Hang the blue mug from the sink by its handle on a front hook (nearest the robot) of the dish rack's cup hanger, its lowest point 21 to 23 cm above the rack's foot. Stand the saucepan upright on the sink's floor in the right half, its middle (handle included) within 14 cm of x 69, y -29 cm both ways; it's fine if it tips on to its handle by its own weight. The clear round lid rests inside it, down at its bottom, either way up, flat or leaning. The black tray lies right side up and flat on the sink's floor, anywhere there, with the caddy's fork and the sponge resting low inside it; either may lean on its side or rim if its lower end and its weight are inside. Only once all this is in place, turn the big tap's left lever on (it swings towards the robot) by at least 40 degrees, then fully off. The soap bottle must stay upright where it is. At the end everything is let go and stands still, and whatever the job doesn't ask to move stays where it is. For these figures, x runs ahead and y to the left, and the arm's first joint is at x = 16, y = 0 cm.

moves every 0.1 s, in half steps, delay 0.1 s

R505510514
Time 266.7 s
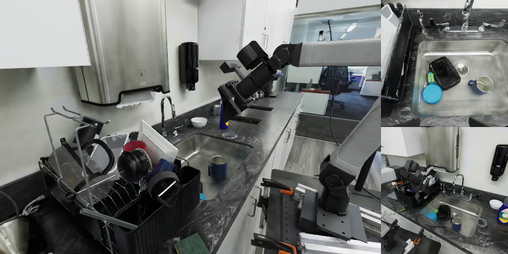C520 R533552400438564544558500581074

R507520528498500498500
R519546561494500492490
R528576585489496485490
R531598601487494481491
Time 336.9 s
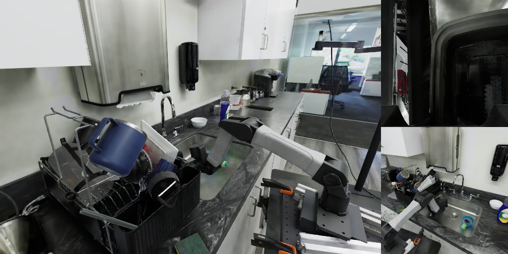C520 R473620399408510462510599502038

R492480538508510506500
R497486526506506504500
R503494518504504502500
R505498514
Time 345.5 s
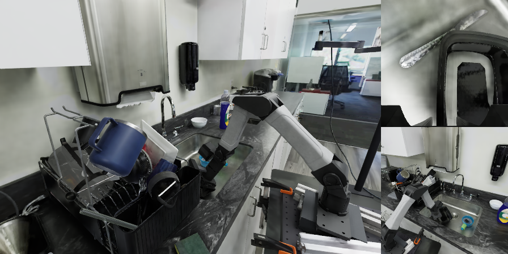C520 R511649422441581498470481594036

R498482500
R498468500
R504436502
R504404506
R504372504505504510500
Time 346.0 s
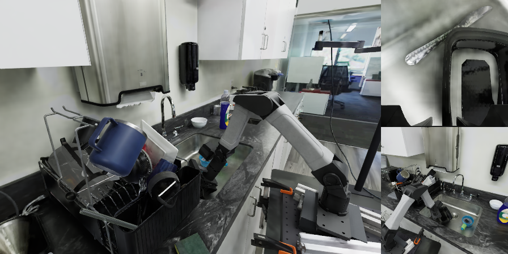C520 R514647420444583496470485594036

R508360498507508514500
R527366471505520516500
R539376450501530516500
R545388432499540518500
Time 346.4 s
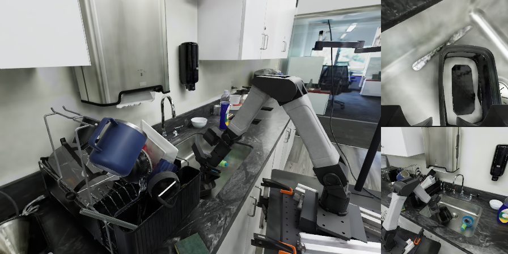C520 R517627417439579501477480595036

R538392424497544518500
R531408408497546520504
R527422402497550520500
R526442392495556520513
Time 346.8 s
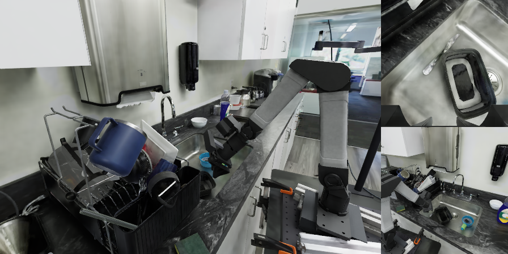C520 R523610403432572515498478597038

R526456388493562522510
R524468389493568524514
R522476389495572524509
R516482391495574526516
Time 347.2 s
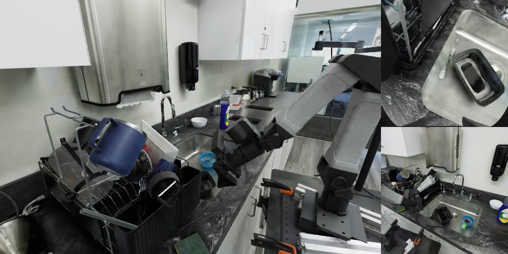C520 R525604381430565529522480596058

R513484395497576528509
R505484402500574530508
R485480405500574534500
R455472400500568540500
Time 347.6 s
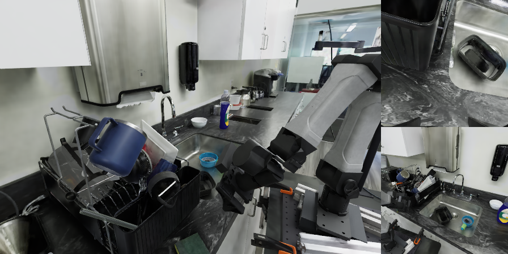C520 R529606358439563548546479586072

R434468391498564548500
R424474384495558550500
R417482376493554552500
R415488372489548553500
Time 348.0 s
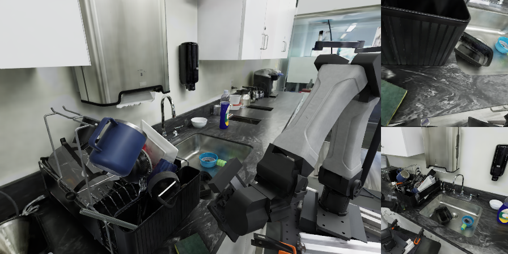C520 R524605341451555567568476569072

R415494370487544553500
R426496386484538547500
R437498399484532543500
R454498428486524533500
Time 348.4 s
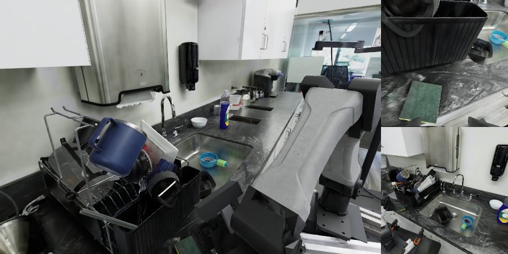C520 R513605322457547577583487555072

R467500446487518525500
R480500467491512516500
R489500479493506510500
R495500486494502506500
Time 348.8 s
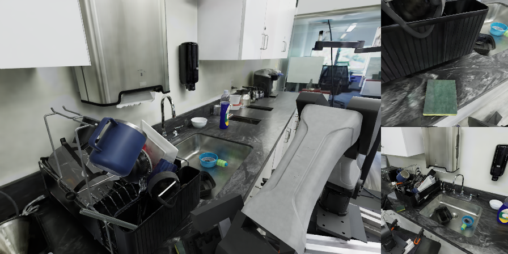C520 R508605315458545579588499547072

R499498488
R499498488
R499498488
R499498490
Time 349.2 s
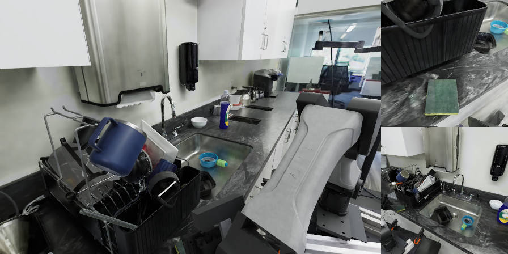C520 R507605315458545579589500547072

R498498492
R498498494
hold
hold
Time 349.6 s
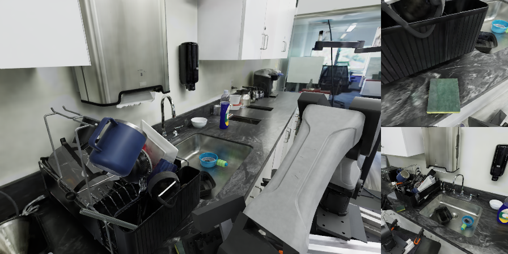C520 R507605314457545579588502547072

hold
hold
R498510506
R495520514
R491532522
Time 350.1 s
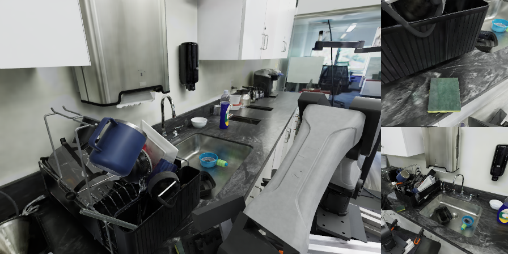C520 R506605313457546578588503547072

R494544538506500494500
R502542546509500487500
R505538550511500487500
R508526542511500489500
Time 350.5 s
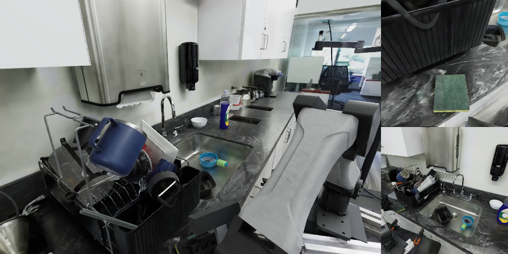C520 R504610313456547576588507547072

R510516532509498489500
R509512528510498491500
R509510528510500491500
R510510530510500493500
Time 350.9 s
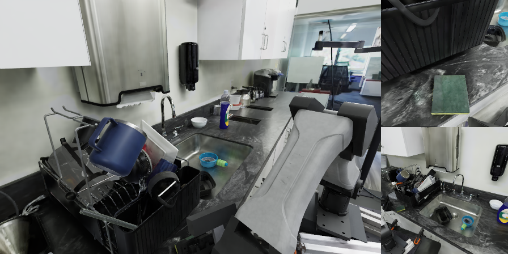C520 R504611314456547576588505548072

R507510528508500494500
R507508524508500494500
R503502514
R500500506
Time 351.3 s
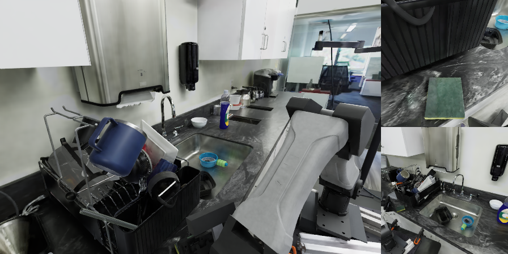C520 R505612317457546578588501547072

hold
hold
hold
hold
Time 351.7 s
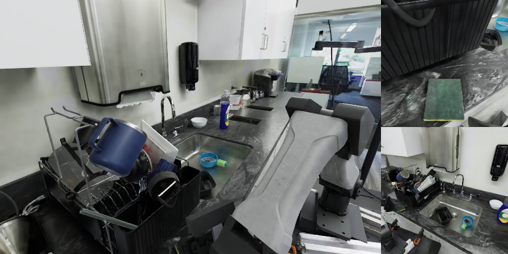C520 R505612318457546578588500548072

R496506506
R493510514
R491512522
R491512526
R489510525
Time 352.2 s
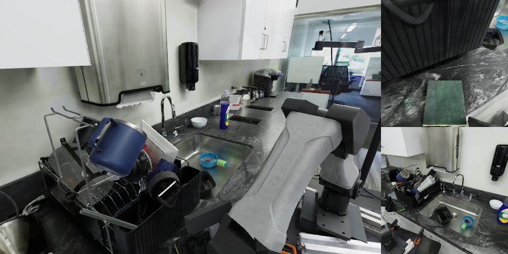C520 R503614320458546578588501547072

R489506523
R491504520
R493504518
R495498510
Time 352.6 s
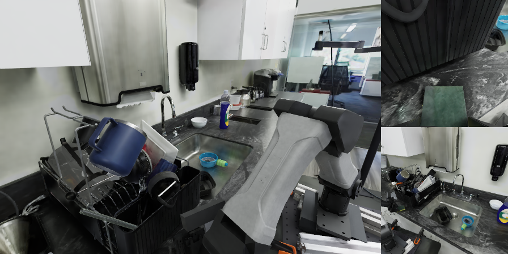C520 R502617324458546578588501547072

R496492504
R498492500
R496492498
R496490498
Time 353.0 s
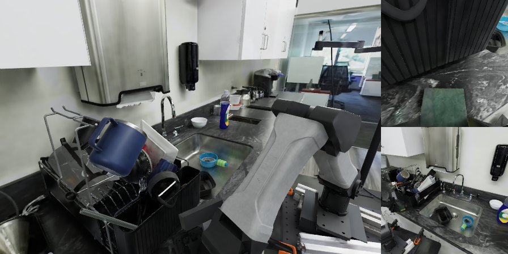C520 R502618325458546578588499548072

R496490498
R496490498
R496490498
R496490498
R496492496
R496492496
R496492496
R496492496
R496492496498502504490
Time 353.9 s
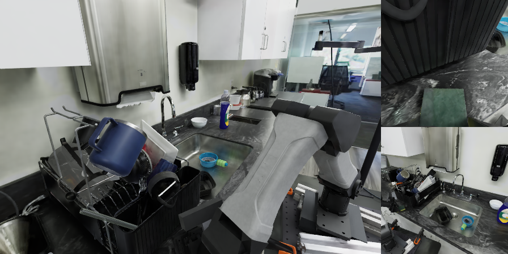C520 R502618326458546579588499548072

R496492496498502504490
R496494496498502504495
R496494496
R496494496
